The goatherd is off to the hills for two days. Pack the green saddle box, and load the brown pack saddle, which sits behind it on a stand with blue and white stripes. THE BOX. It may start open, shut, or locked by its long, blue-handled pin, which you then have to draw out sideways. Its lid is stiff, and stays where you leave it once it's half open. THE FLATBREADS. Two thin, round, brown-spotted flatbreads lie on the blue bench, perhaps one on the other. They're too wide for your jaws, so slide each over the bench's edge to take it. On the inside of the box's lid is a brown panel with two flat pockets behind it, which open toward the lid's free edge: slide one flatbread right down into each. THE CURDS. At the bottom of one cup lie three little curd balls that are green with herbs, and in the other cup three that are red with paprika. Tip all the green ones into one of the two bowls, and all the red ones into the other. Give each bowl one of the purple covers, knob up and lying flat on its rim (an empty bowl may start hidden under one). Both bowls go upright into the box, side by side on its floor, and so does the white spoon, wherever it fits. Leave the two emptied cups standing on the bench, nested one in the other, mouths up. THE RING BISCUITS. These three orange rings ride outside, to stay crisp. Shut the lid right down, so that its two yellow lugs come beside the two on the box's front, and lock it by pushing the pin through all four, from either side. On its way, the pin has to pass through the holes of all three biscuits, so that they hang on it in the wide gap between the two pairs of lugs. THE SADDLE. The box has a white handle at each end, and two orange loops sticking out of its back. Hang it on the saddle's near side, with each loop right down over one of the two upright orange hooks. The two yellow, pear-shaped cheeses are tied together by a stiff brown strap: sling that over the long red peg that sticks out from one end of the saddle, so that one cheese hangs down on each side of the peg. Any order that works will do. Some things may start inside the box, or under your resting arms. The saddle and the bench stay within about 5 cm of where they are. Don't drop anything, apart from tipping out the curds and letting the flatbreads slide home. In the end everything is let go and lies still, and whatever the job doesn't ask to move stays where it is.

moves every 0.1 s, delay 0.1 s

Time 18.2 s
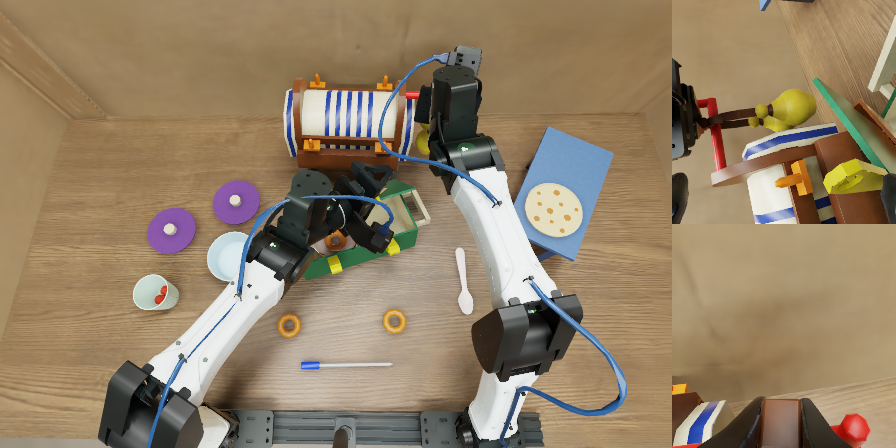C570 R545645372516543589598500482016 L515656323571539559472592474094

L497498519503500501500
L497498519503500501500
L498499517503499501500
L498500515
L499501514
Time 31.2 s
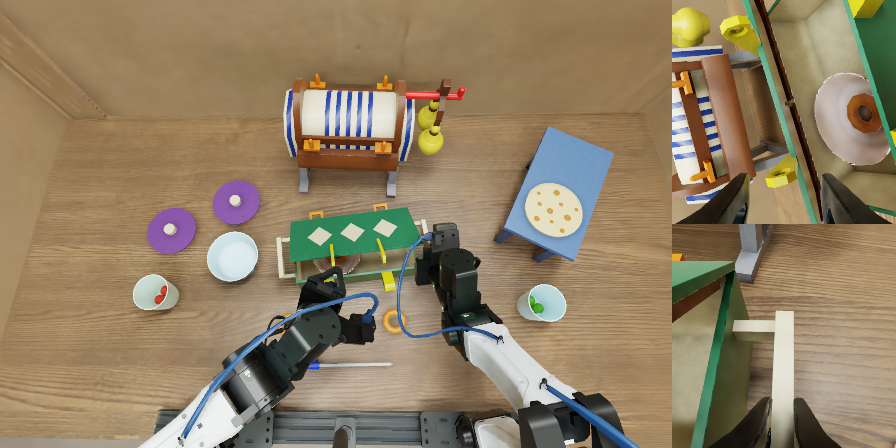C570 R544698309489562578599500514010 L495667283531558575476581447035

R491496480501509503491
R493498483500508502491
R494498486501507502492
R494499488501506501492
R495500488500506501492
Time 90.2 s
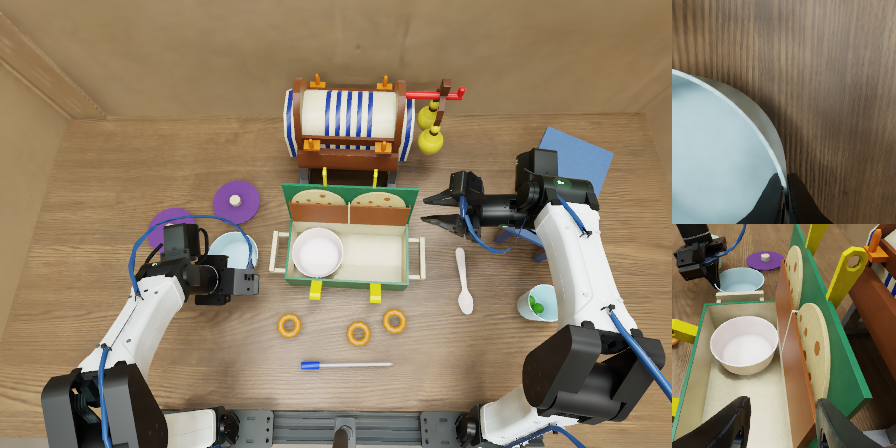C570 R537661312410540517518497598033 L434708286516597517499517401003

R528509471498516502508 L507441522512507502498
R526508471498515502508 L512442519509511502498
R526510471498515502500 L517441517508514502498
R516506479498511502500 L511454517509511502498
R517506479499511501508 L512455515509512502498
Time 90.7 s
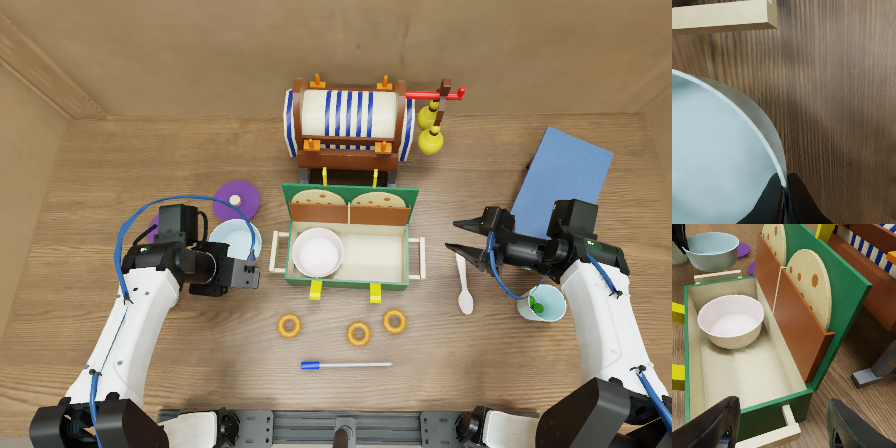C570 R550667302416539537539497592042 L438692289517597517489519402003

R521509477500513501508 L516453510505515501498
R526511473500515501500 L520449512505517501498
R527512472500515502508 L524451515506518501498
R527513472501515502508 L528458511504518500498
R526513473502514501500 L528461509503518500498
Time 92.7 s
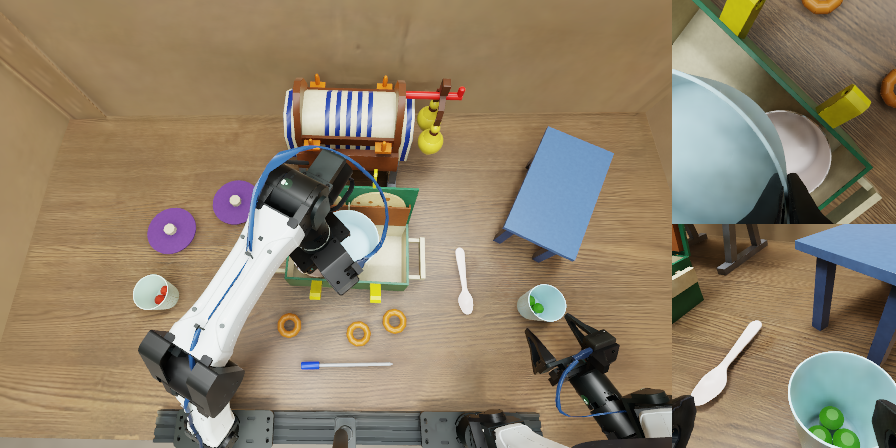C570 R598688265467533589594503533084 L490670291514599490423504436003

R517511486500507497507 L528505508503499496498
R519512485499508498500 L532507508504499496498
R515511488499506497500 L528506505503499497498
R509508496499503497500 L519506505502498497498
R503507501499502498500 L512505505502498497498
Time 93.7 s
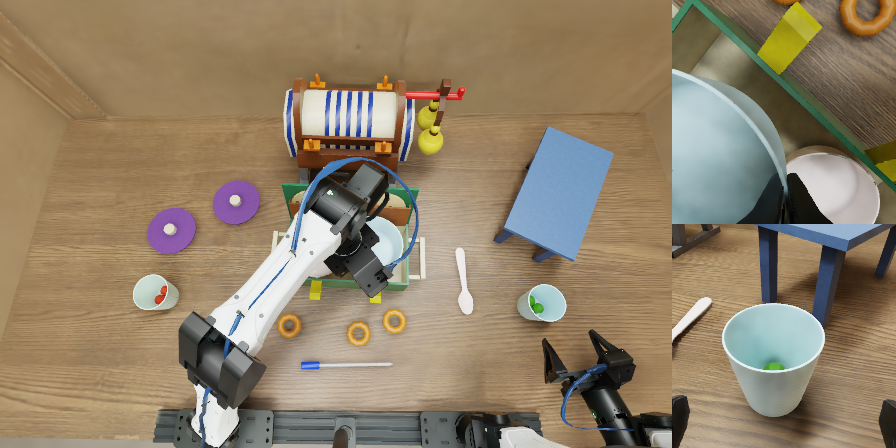C570 R609693260482533593598496520091 L502680292514599491423506436003

R490503505499501505500 L505506502
R491502505499500504500 L505505501
R490500504500500503500 L504502501
R490499503 L503500502
R490499502 L503499502
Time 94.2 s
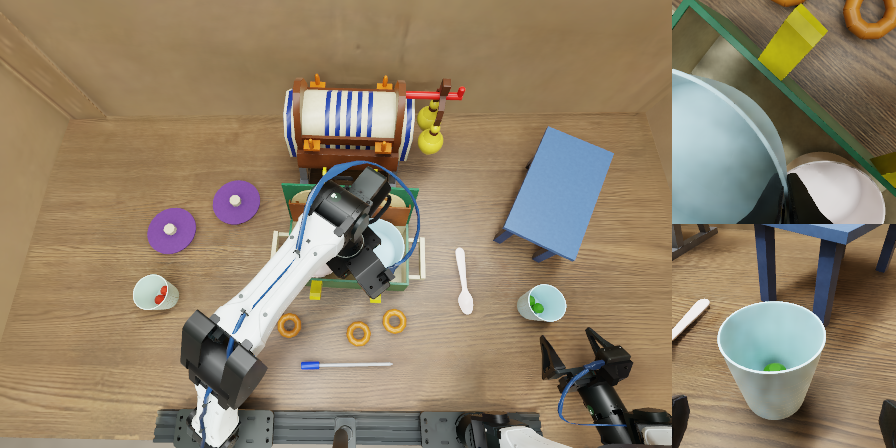C570 R609695261483533593598500519091 L503682292514599491423505436003

R491499502 L503498502
R491499502 L503497503
R493499501 L503497503
R496499500 L503497502
L502497502
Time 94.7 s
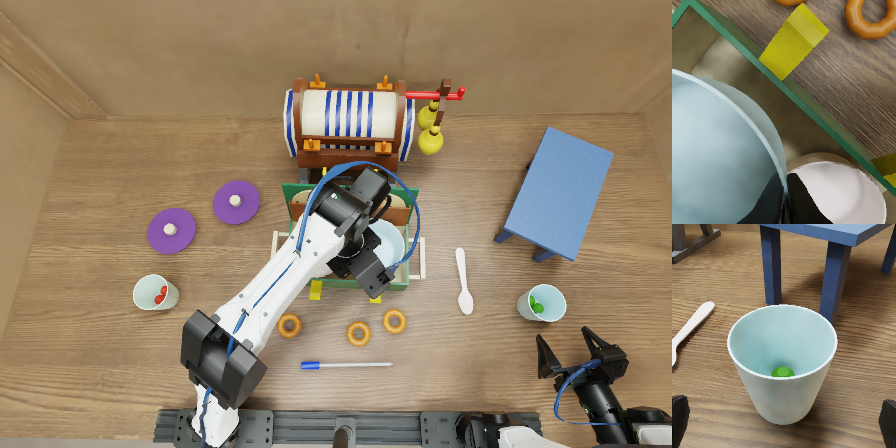C570 R607694262482533593598500519091 L503683292515599491423506436003

L502498501
L502497501
L502498501
L501498501
L501498500
L501498500
L501498500
L501498500
L501498500
L501498500
L501498501
L500498501
R495506513499500502500 L499507501499500501498
R489512526498500504500 L498517500
R486510525497501510500 L497519500
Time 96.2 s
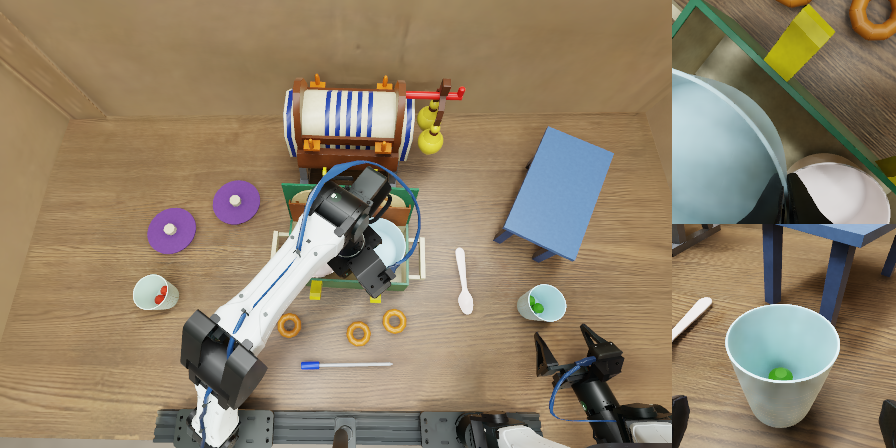C570 R606696264482533593597493521091 L504683293516598492424508436003

R487513524496504518500 L494529496496500503498
R493518526495505515500 L494532497496500503498
R494516518494504516500 L494528497496500503498
R495516516493505516500 L495531496496500503498
R501512518496505507500 L496534496497501504498
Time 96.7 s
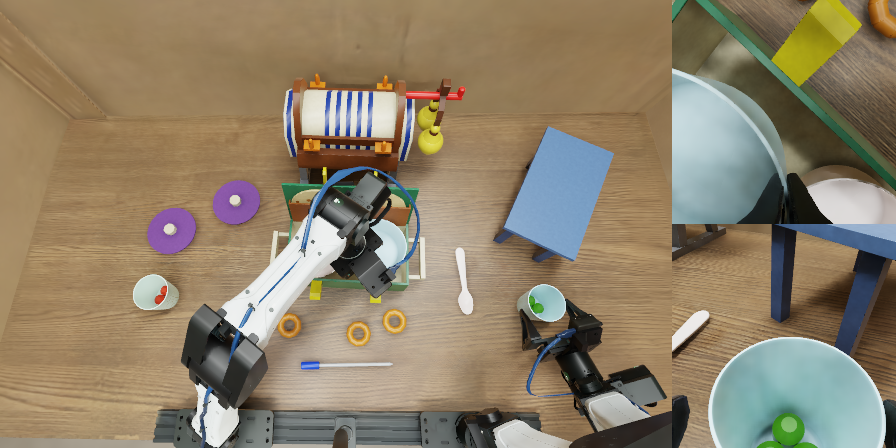C570 R602699276479531593597495523091 L505689293518598493424509436003

R501511517496504506500 L495533496497501504498
R500513508494505509500 L494532496496500505498
R502512502494505508500 L494530498497500505498
R503510499495505505500 L493529499498500504498
R504509499496504503500 L492526498498499505498
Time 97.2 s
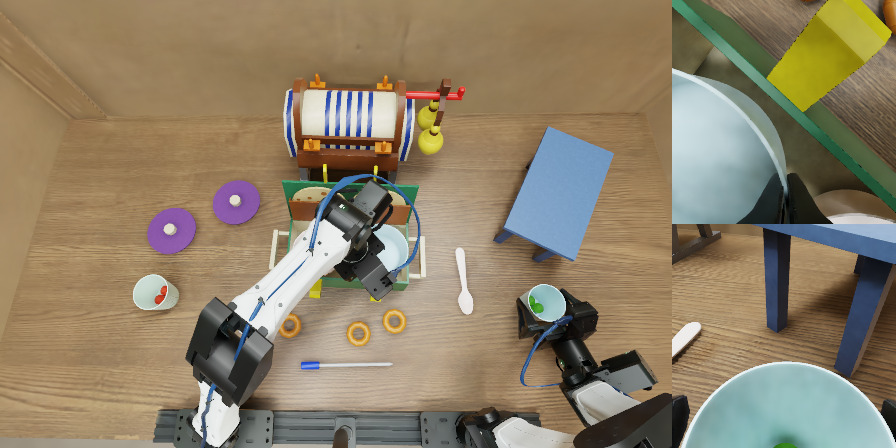C570 R602699281480531593597498522091 L507695293518598492423509437003

R504509500497503502500 L493526498498499505498
R504508500497502502500 L494528499498499505498
R503507500497502502500 L494531499498499505498
R502503500 L495533500498499505498
R502501500 L496534500498499505498
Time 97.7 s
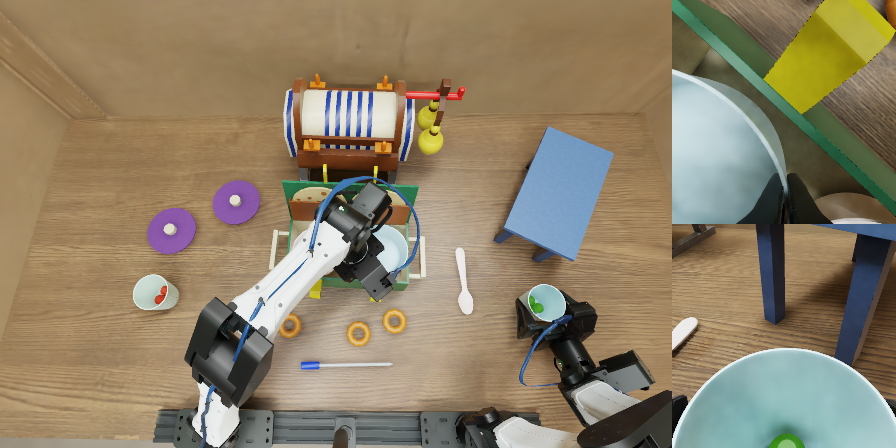C570 R602701280481533592598501520091 L507696293519598492423510437003

L496534499497499505498
L495533499497499505498
L495532498497499505498
L493526495496500506498
L493525496496500506514
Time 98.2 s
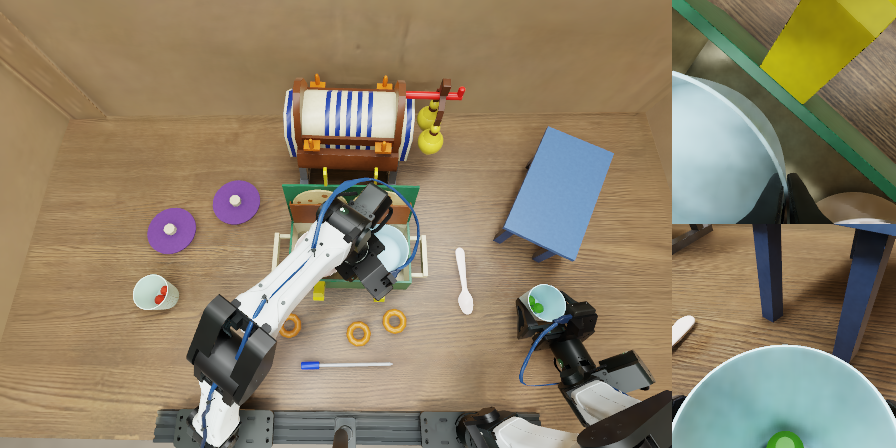C570 R602702280482534592598501519091 L508699294520598493423511437003

L493525496497500505512
L493523496497500505508
L492511494497500504500
L496500498
L498499499
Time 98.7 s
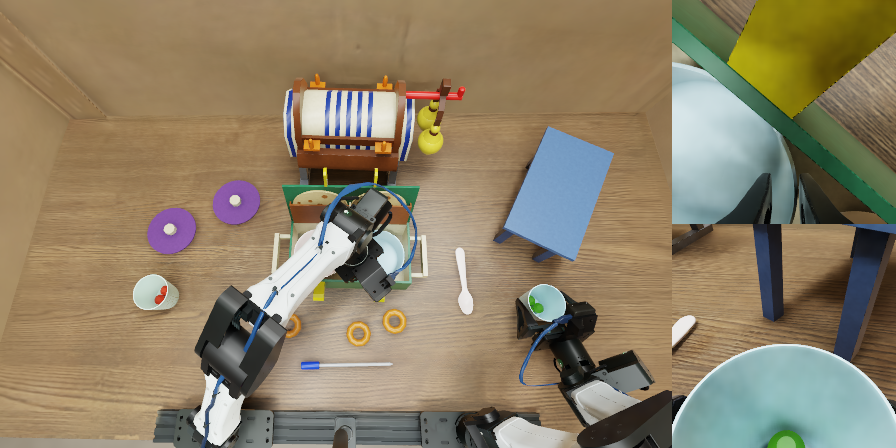C570 R602702280482534592598502519091 L507705294516598491423506437014

L499499499
hold
hold
hold
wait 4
R500500500501500500476 L500485505503500499500
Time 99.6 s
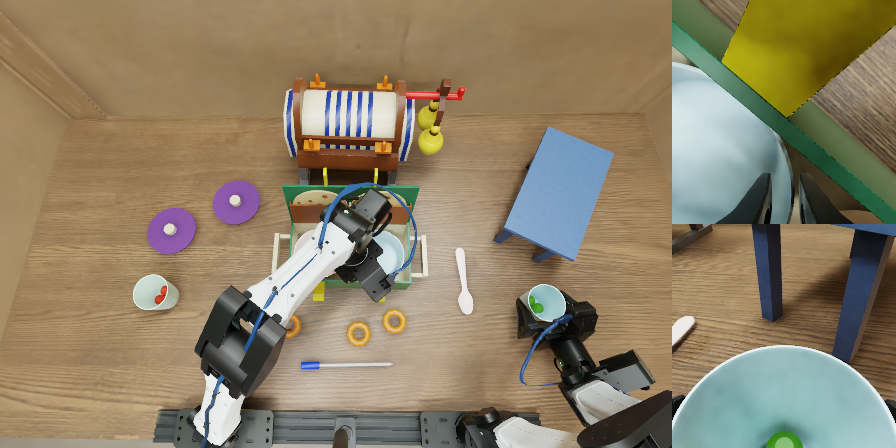C570 R602702280482534592598501519091 L506705293515598491423506436014

R500500500501500500475 L501472509505500497500
R500500500500500500488 L498458513506498496500
R500500500500500500492 L496445517507497493500
R500500500500500500492 L496446517508496493500
R500500500500500500492 L486452511507492492500
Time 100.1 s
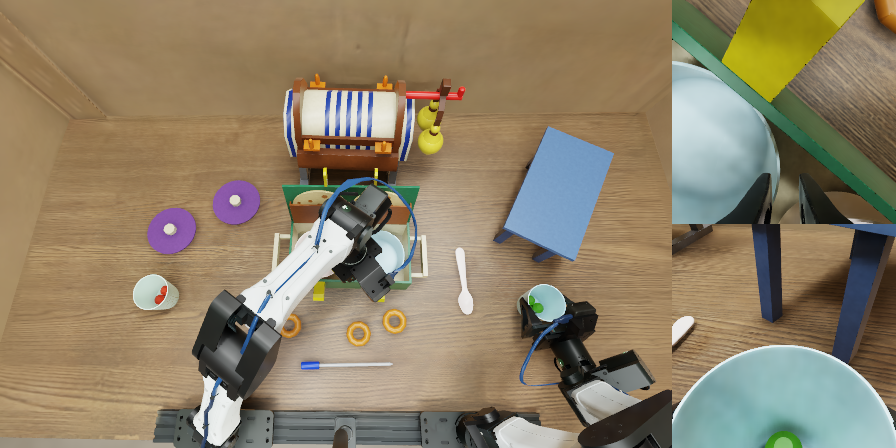C570 R603702281482533592598501519075 L504698293514598489423504436014

L476460500504489492500
L476469495501490493500
L474471493501487491509
L471474491501484489509
L476477493501485490505
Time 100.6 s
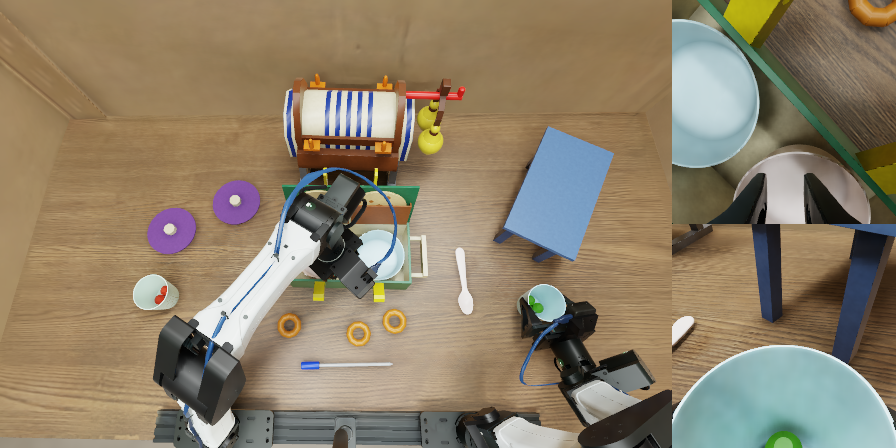C570 R603702281482533592598501519075 L495688291521598494432510427020

L475474495503484488506
L473475493503482486506
L478480494502485489500
L477480495503484488505
L474484493503483487505
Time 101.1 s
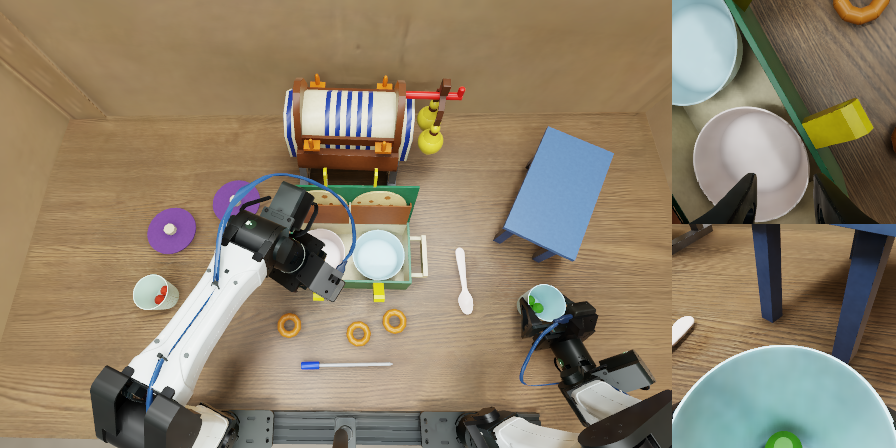C570 R603702281482533592598501519075 L483681287532595501450518415029

L477487494502486489500
L476487494503485488506
L473490493503484487506
L477492493502486490500
L476492494503486489506
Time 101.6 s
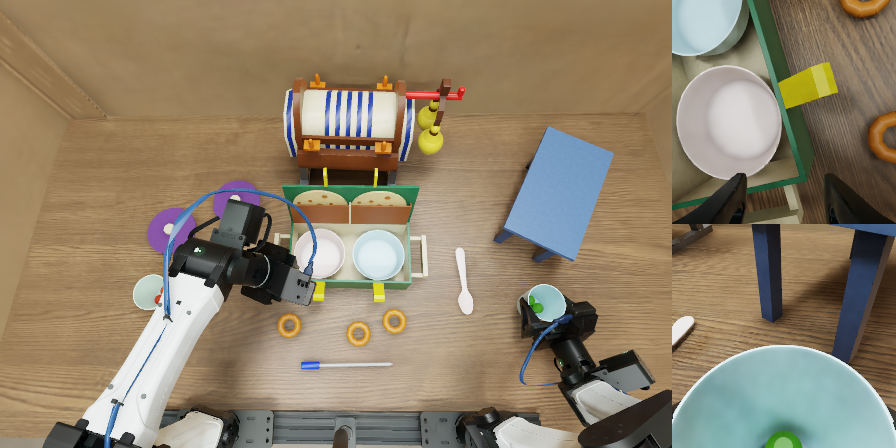C570 R603702281482533592598501519075 L471680283540591510471523407037

L473496493504485487506
L475497494503487489500
L476496494504487489505
L473497494505485488505
L476496495504487490500
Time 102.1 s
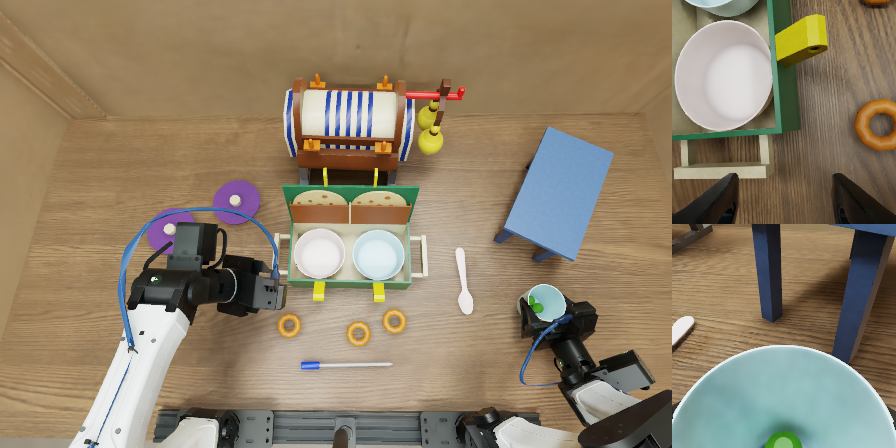C570 R603702281482533592598501519075 L460681280547586520493526404046

L475496495505487489506
L471497495506486488506
L476497495505489490500
L476496495507490490506
L472497493507488489506
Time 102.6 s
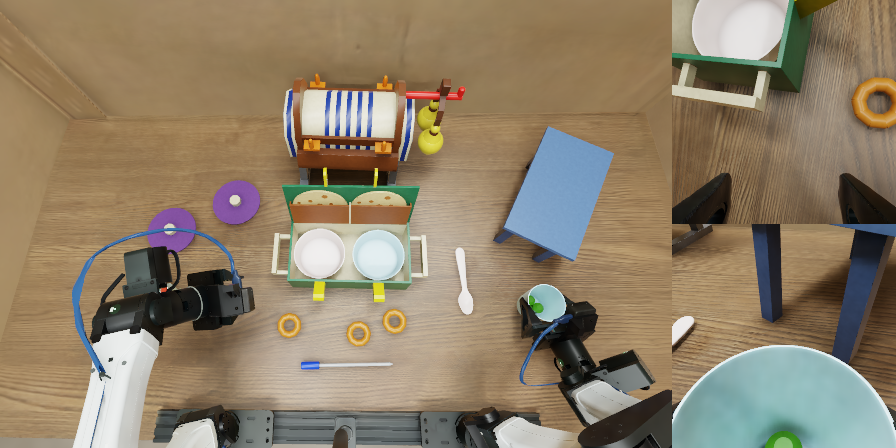C570 R603702281482533592598501519075 L448683276550580532518526405053

L477497494506490491500
L477497494506491491505
L473500492506489489505
L476501494505490491500
L475501493506490491506
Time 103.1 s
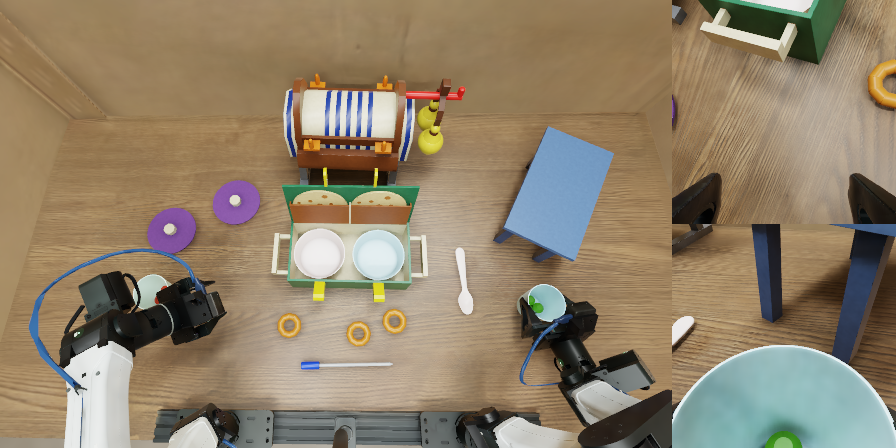C570 R603702281482533592598501519075 L435685273551574544540525412061

L471500492506488490506
L476500494506490491500
L474498496507490492506
L469495496508489493506
L469495498508489494500
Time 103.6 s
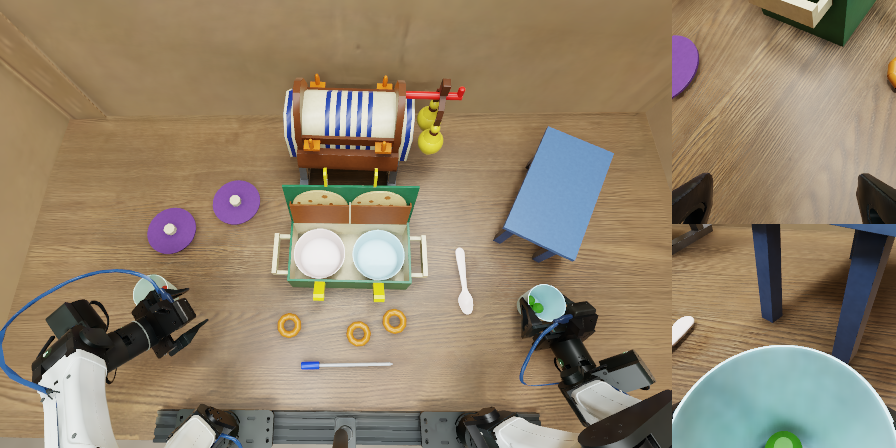C570 R603702281482533592598501519075 L424687269550568554558520421071

L466494498509488495505
L461494496509486494505
L466493498508489495500
L464493497508488496506
L460493496508486495506
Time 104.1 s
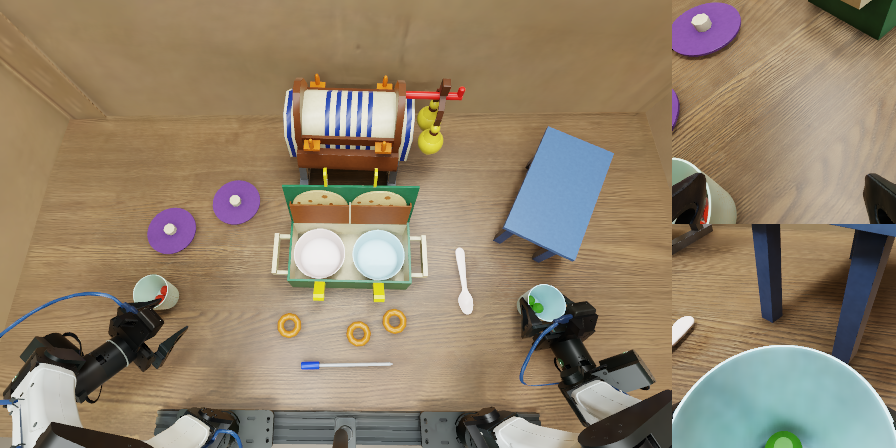C570 R603702281482533592598501519075 L412689265546561565574513435078

L464494497508488497500
L463495496507487496506
L460495494507485495506
L463494495507487496500
L466495497506487496505
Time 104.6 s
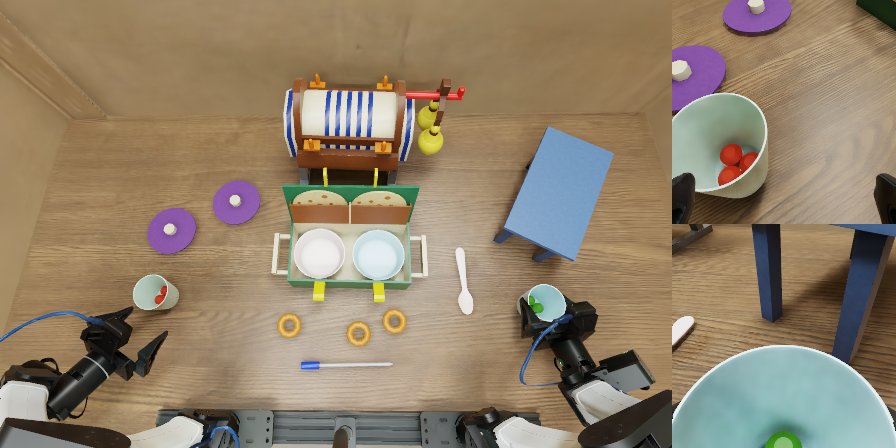C570 R603702281482533592598501519075 L399690262538554575586507450087

L469495498506488497505
L468496498505488497500
L472495499505490498500
L481497504504493499500
L487498507504495499500
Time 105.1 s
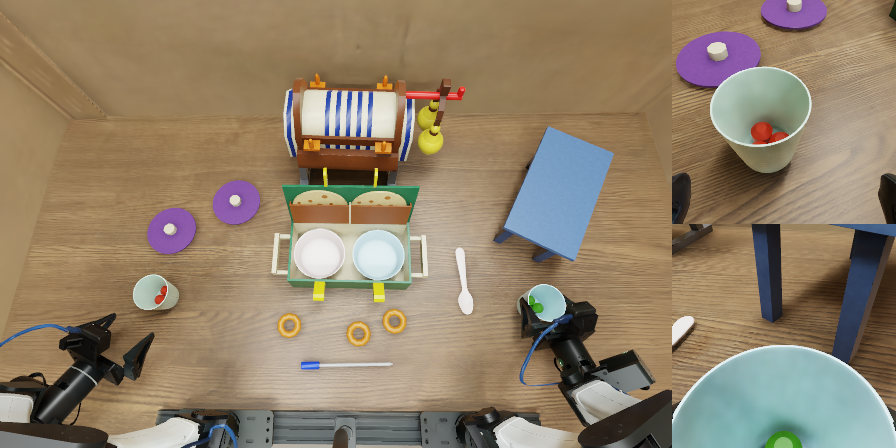C570 R603702281482533592598501519075 L392691261533551580592502461091

L492499509503496499500
L496500509503496498500
L501501509503497496500
L504501509503498495500
L502501509503498497500
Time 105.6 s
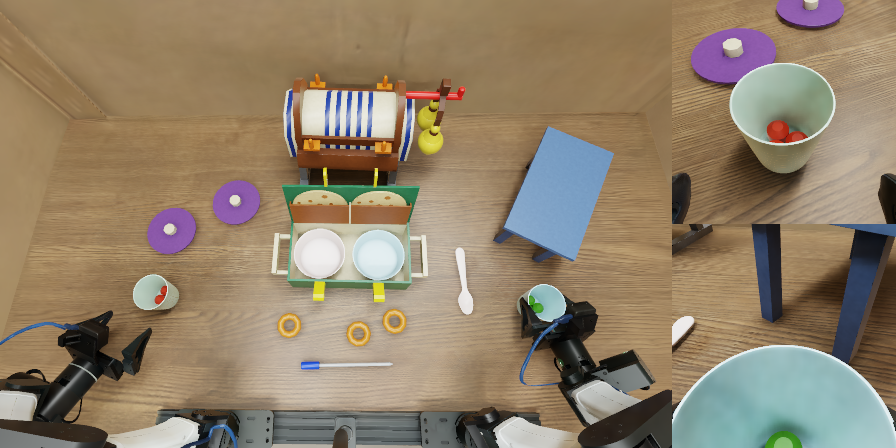C570 R603702281482533592598501519075 L389693263529550581594502465091

L501500507503499498500
L501498505503499497500
L500497504503499498500
L500497504503499499500
L500497504503499499500
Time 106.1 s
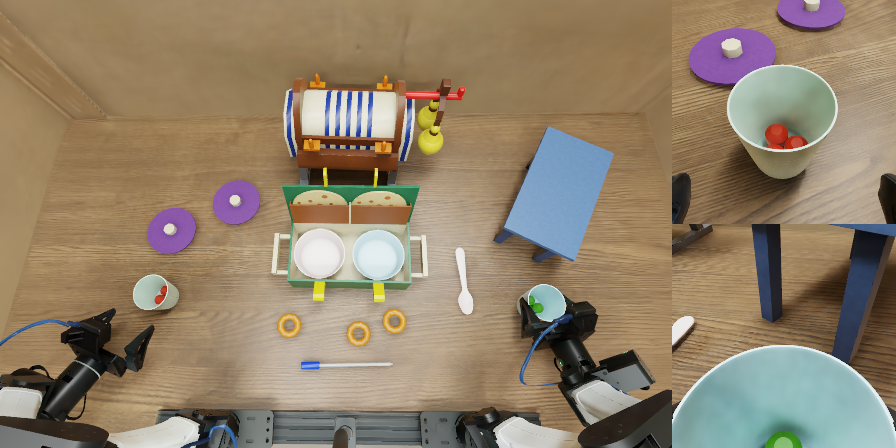C570 R603702281482533592598501519075 L390694264530550581594501466091

L500497503503500499500
L500497503
L499498502
L499499501
hold
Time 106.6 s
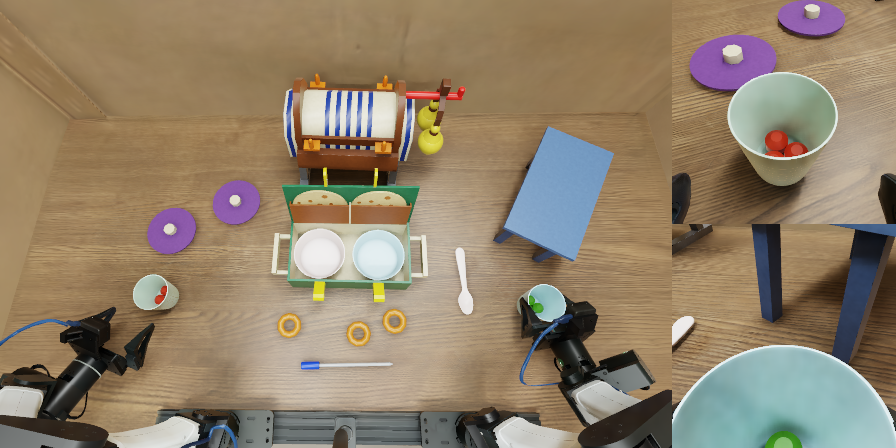C570 R603702281482533592598501519075 L390693265530548583594500466091

hold
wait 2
R504490502502500497490 L504505513
R508480504503500495490 L510511526
R508479504503500495490 L515509522499499496500
R503467506504498492490 L516510519497497491500
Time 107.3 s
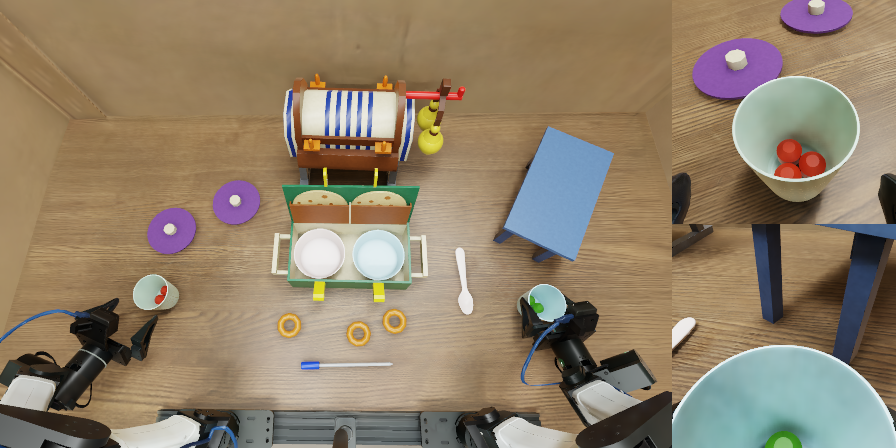C570 R603700281482533592598501519075 L391697270529548583593507463091

R495460507503497491490 L510512520497496494500
R495464507503496491490 L510510516497497494500
R486473509501494489490 L510510513496496492500
R474484509498492490490 L506510513497496495500
R466486509497491488490 L507511515497497496500
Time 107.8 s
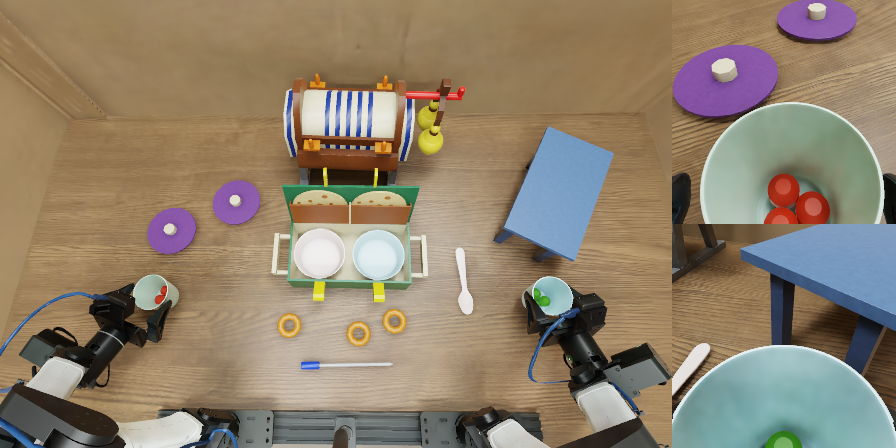C570 R598690283477534591597496525075 L394700279529547584593507464091

R467484511498491486490 L507511507496497494500
R468483513498492484490 L505509500495496494500
R472484513498493485490 L502507497496497496500
R473484513497493485490 L501505497496498497500
R474483514497493484490 L500504498497498498500
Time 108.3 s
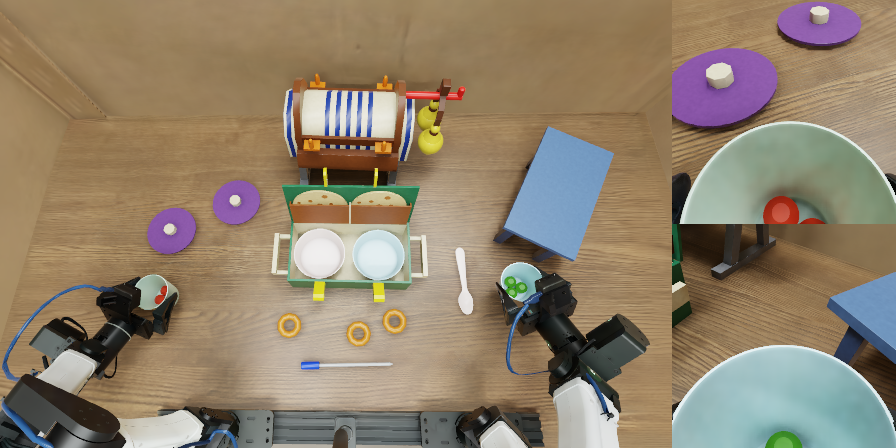C570 R582684288467541585590485542075 L395702282530546584593504465091

R476481515499494483490 L500504498497498499500
R476480515499494483490 L500504498497498499500
R474481515498494483490 L500503499
R476481515499495484490
R476481516499495483490
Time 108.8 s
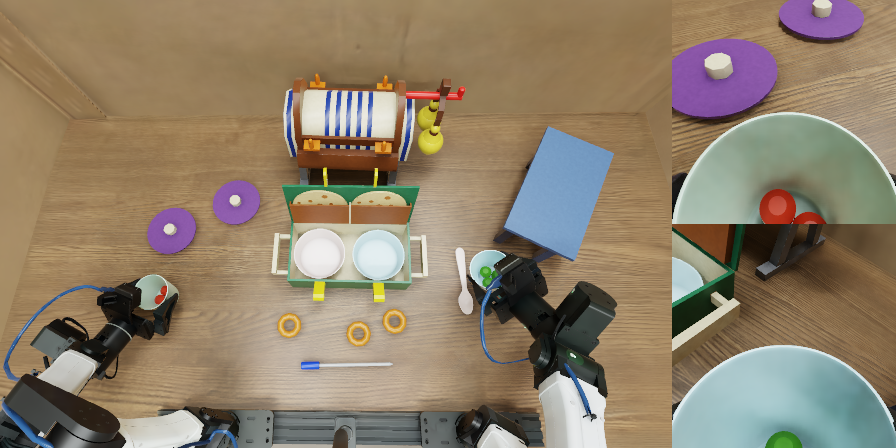C570 R566680292461553576578475557075 L395703282529548583594501466091

R474484516498494483490
R479485516498495485490
R479487517498496484490
R476488517498495483490
R478487516499495484490
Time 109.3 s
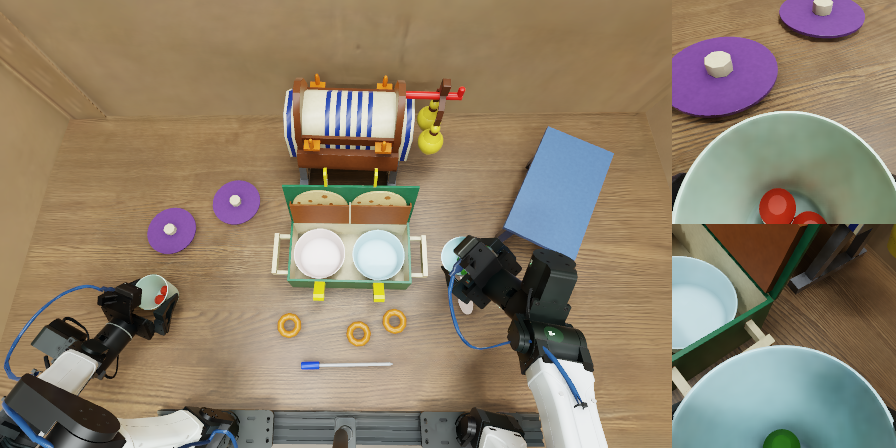C570 R552676297460564566564468570075 L395703282529549583594501466091

R478492517499495484490
R475498517499494483490
R479500515499495484490
R480505515499495483490
R478508517500494481490
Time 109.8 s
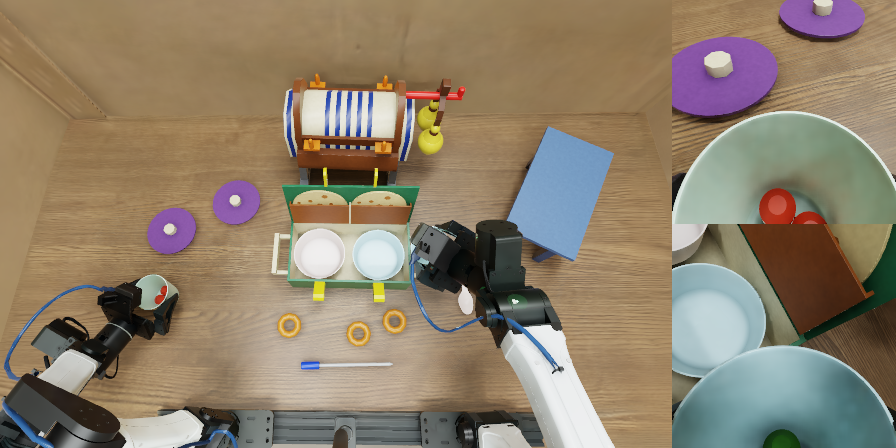C570 R538676301464575555548464580075 L395703282529549583594501466091

R484505514501496484490
R491504511502498483490
R495502510504499480490
R496503510504500476490
R501505508504501474490
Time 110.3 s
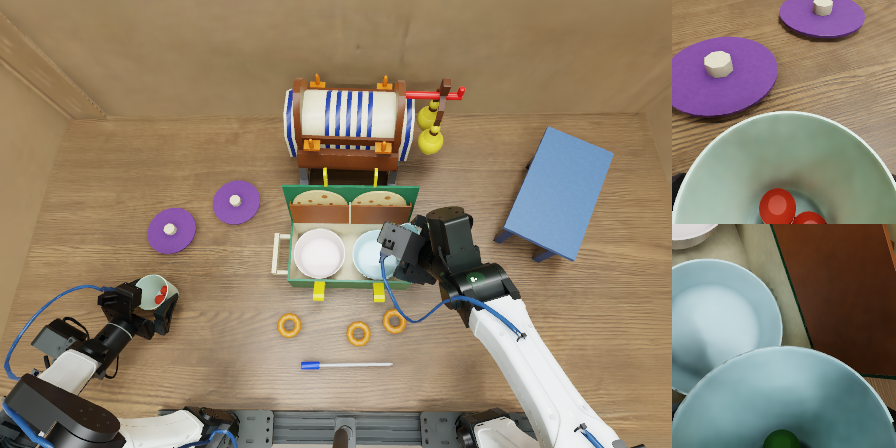C570 R529682304475583549532459586075 L395703282529549583594501466091

R506503509506503472490
R507501510507504472490
R507499510507504471490
R507498510507504471490
R506496510508504471490
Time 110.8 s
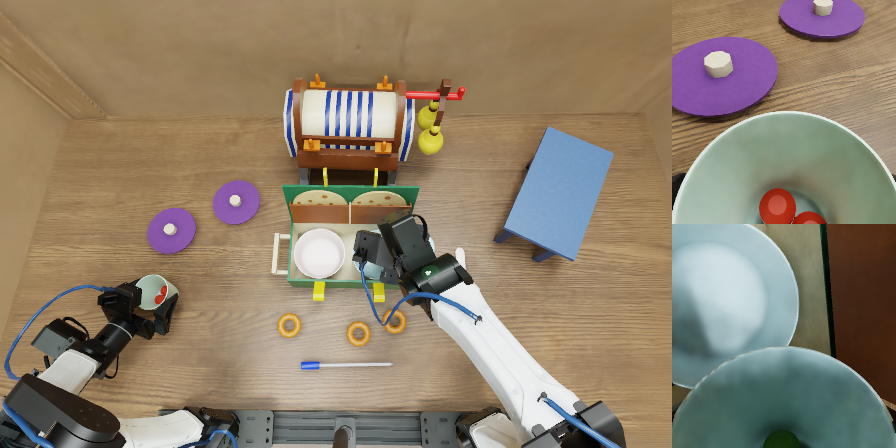C570 R527687303502588548515452587075 L395703282529549583594501466091

R505494510508504471490
R504492510509505472490
R504490511510505472490
R503488511510505473490
R503487511511505473490
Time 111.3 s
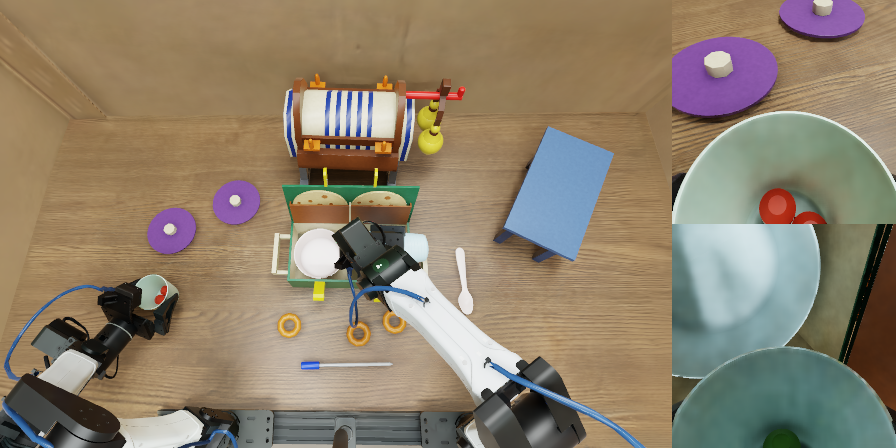C570 R525690303531582548495451587075 L395703282529549583594501466091

R501484511512505473490
R500482511512504474490
R503481509512503474490
R505481507511502473490
R505482508511501479490
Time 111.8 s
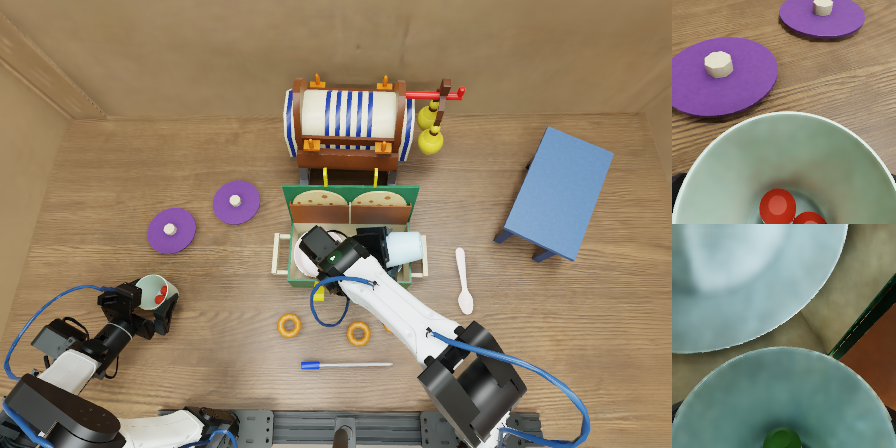C570 R524690303558566548478456587075 L395703282529548583594501466091

R502485510512500486490
R501485510511500492490
R500486508509499495490
R499488507508499497490
R500490506507499497490
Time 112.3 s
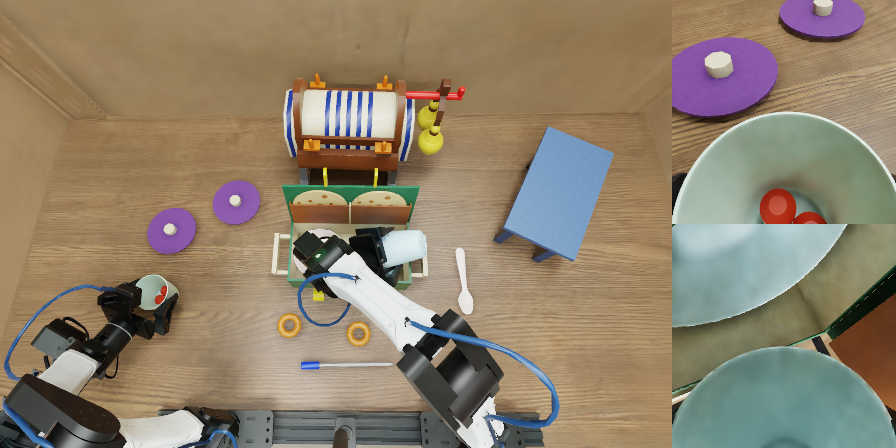C570 R526688303567555550473456586075 L395703282529548583594501466091

R500490506507499497490
R500492505505499498490
R499494504504499498490
R499496502
R499498502
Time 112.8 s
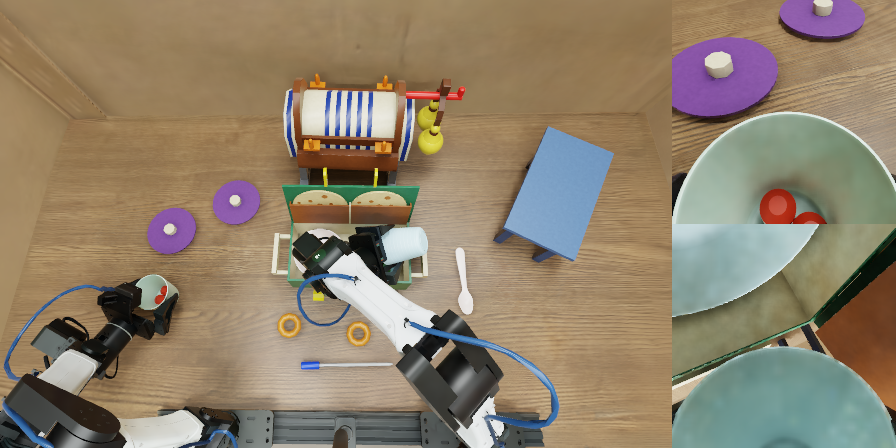C570 R526686304568551553471452583075 L395703282529548583594501466091

hold
hold
hold
R509496499499501507490 L501500499501500500475
R519492497498502514490 L500500500501500500475
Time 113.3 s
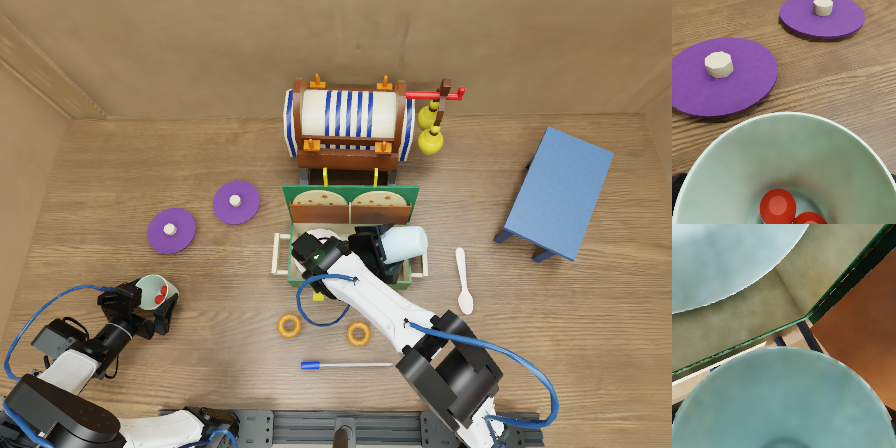C570 R525686305568550554471450582075 L395703282529548583594501466085

R526488495496502520490 L501500500500500500488
R528486495495502523490 L500500500500500500492
R526490496496500524490 L500500500500500500492
R527497495495499524490 L500500500500500500492
R531498496494498524490
